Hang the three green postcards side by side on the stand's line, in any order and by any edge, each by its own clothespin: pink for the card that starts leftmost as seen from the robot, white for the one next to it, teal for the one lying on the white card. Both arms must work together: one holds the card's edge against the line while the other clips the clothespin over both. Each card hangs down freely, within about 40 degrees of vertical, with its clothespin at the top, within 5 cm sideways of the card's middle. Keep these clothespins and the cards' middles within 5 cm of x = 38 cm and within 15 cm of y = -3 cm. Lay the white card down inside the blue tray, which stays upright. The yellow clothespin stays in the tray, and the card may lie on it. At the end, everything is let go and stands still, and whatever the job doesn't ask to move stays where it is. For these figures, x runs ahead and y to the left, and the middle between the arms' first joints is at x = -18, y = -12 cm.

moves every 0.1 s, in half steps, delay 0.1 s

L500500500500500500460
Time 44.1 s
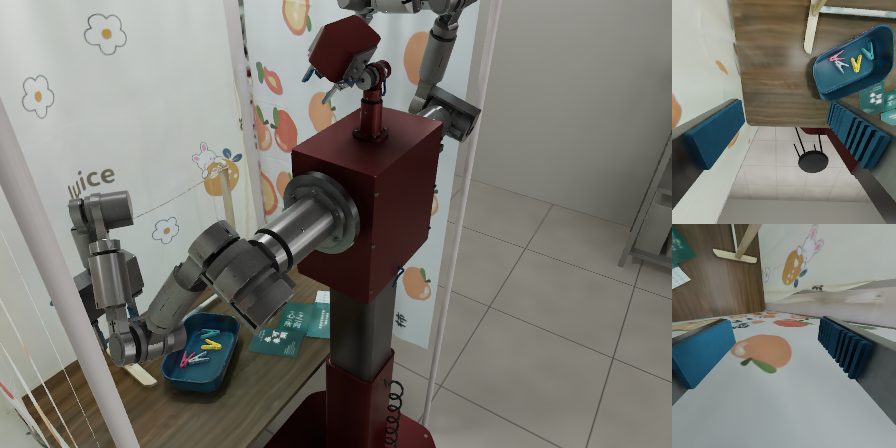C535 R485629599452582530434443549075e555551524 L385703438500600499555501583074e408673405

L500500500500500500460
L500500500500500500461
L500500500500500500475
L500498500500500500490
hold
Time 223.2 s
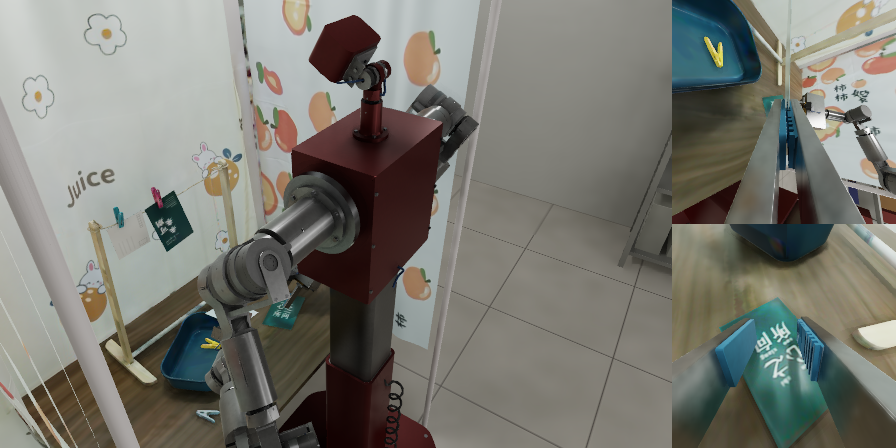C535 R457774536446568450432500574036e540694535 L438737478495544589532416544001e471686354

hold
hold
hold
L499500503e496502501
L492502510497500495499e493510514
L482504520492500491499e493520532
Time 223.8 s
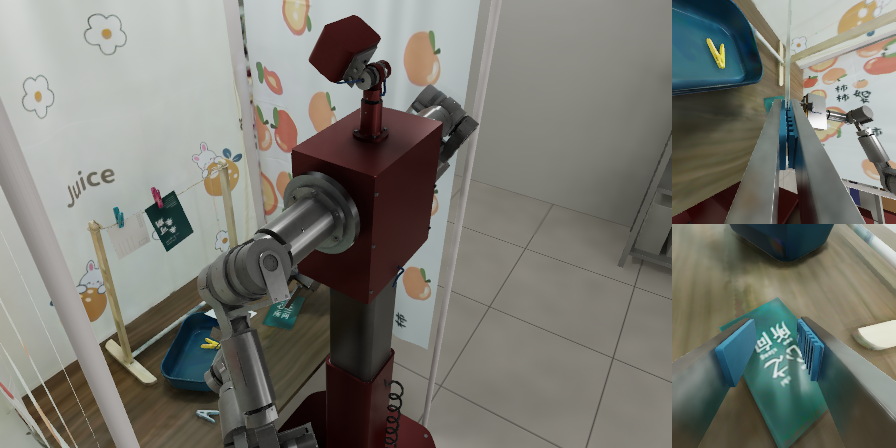C535 R457774536446568450432500574036e540694535 L438737479496545589531416544001e470688357

L471506529488498489499e489528548
L463506530484494487499e484532562
L453504530480490485499e481532571
L443500527477486484499e476532579
L438494523477482484499e474526583
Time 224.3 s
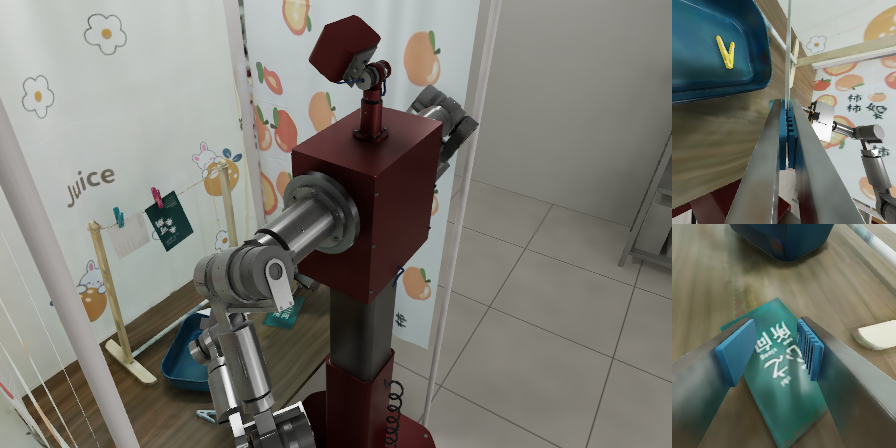C535 R457774536446568450432500574036e540694535 L428739486498560580515421559001e466695371

L439490517478480486499e473520581
L445488511481478486499e475514573
L452486504482478488499e478508563
L462486502487482492499e483504550
L477490501494490495499e489502530
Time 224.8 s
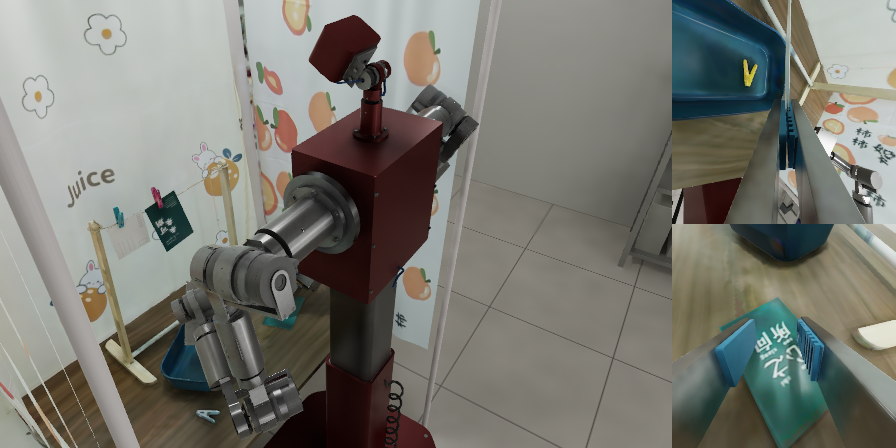C535 R457774536446568450432500574036e540694535 L416736488493573568494432573001e460699387

L491496501e493500512
L497498502
hold
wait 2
L498520501e503500498
L498564504e512500492
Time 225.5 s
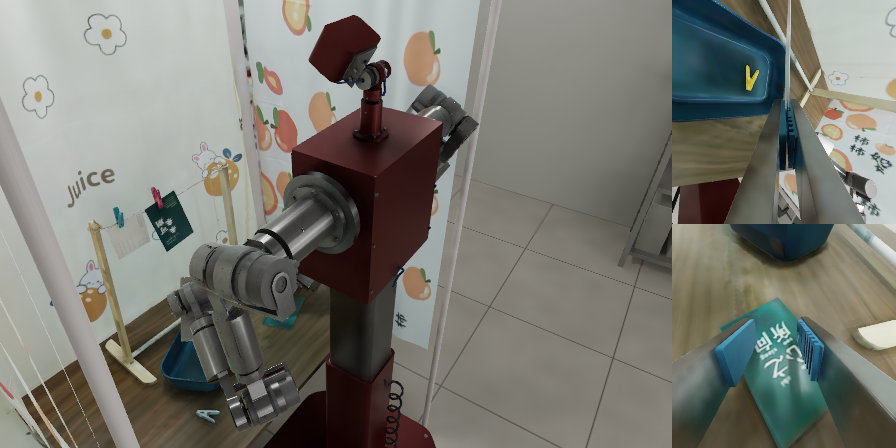C535 R457774536446568450432500574036e540694535 L414737488493574567492433574001e460699390

L498594501e517500489
L501578494e513500491
L501534497e507500495
L500506500
hold
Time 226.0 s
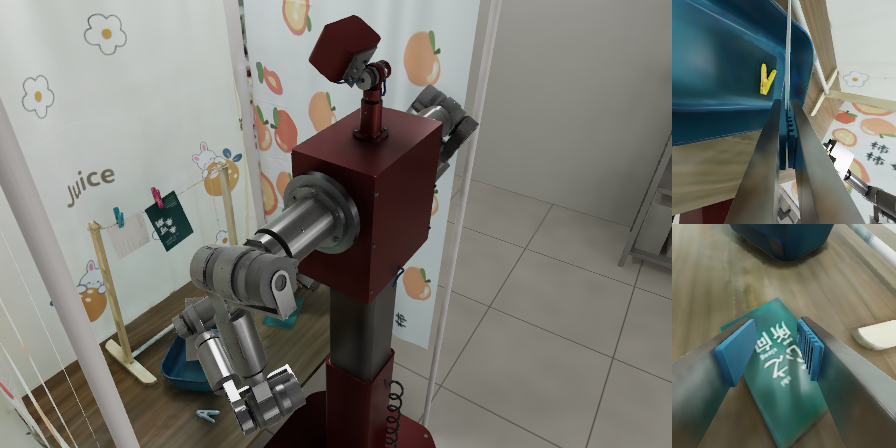C535 R457774536446568450432500574036e540694535 L414752488493574566492433574001e462699388

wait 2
L500512500
L500524500
L500520500500500500514
L500512500500500500509
L500516493500500500506
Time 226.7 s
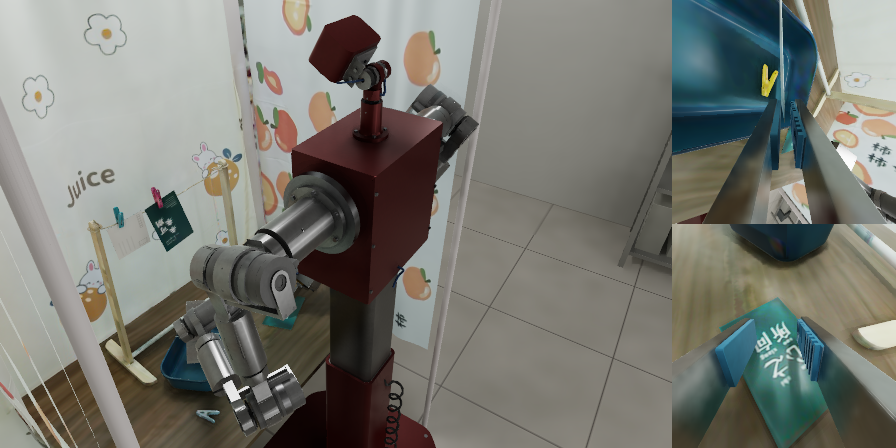C535 R457774536446568450432500574036e540694535 L414755488493574567492433573012e462699388

L501522487
L503524486
L501524484
L499518488
L502520489498500501506
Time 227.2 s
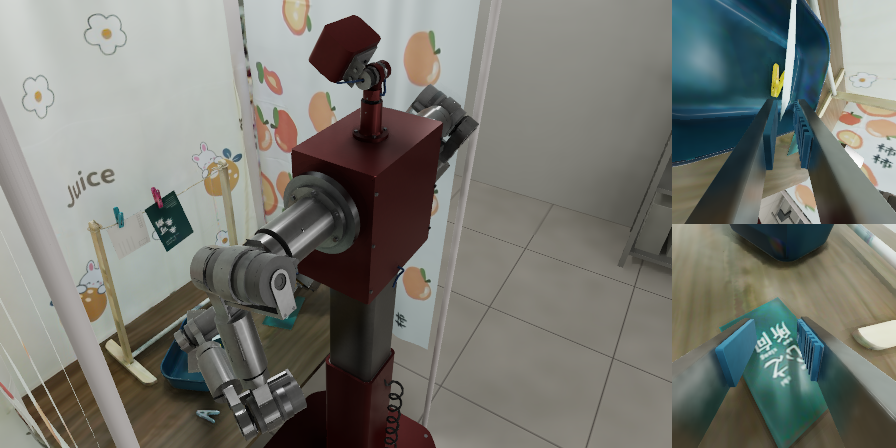C535 R457774536446568450432500574036e540694535 L415761485493574567491432573014e463698386

L501522487498500501506
L501524484
L501524484
L502520489
L502518489500500500506
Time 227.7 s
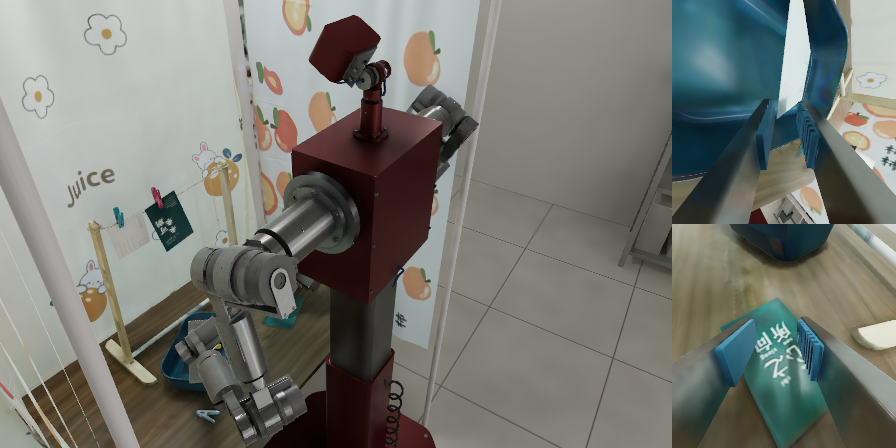C535 R457774536446568450432500574036e540694535 L415766482493574567492433574020e463698383

L501522487500500500506
L501524484
L501524484
L501518487
L501482477
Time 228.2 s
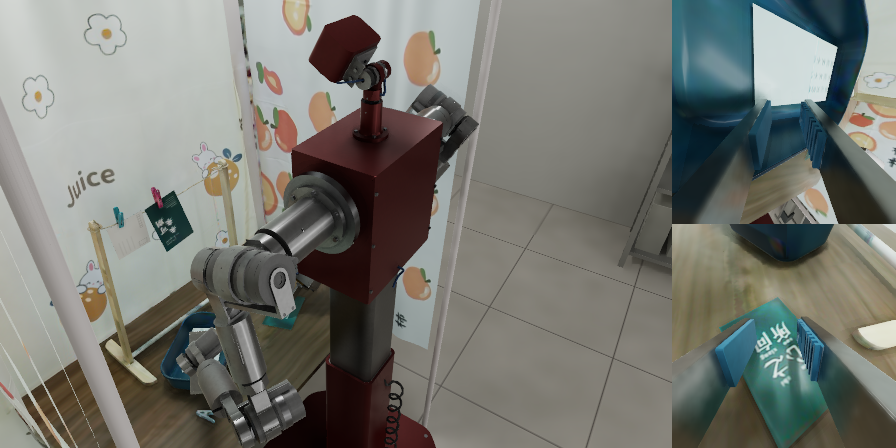C535 R457774536446568450432500574036e540694535 L416772478493574567492433574025e463697380

L504452466
L505438475500500500512
L503430491500500500512
L501426497500500500513
L499426498500500500509
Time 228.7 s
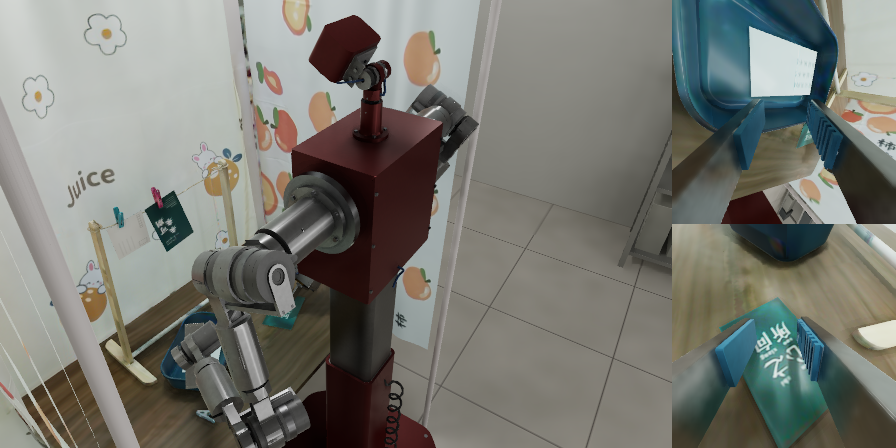C535 R457774536446568450432500574036e540694535 L416755474492574567492432573043e465696375

L499460498
L500492500
hold
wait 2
R502512506e496498501
R506536513502502499500e481496508
